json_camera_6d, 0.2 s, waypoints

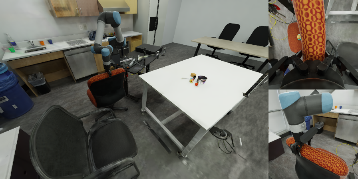R -303 -171 1179, -10 67 74, 58 64 -50, 85. Camera 1545, 0 -77 -63
{"arm": {"position": [-0.303, -0.171, 1.179], "rotation": [0.808, -0.380, 0.451, 0.581, 0.639, -0.504], "gripper": 0.085}}

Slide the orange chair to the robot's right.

{"arm": {"position": [-0.283, -0.215, 1.225], "rotation": [0.605, -0.502, 0.618, 0.784, 0.512, -0.352], "gripper": 0.085}}
